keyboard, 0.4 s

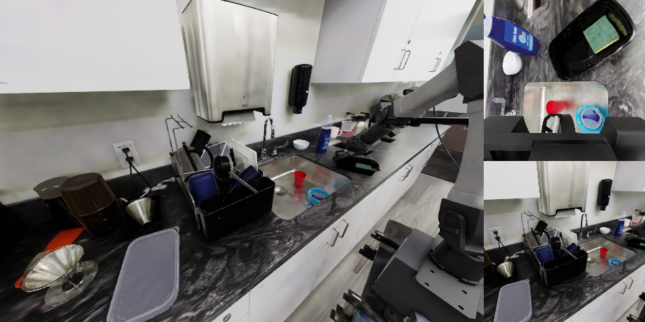R 503 307 658, 8 77 63, 46 53 -71, 33. Camera 620, -1 47 88, 100 1 0

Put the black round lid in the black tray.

> d41 f14 w34 i3 e14 j6 x33
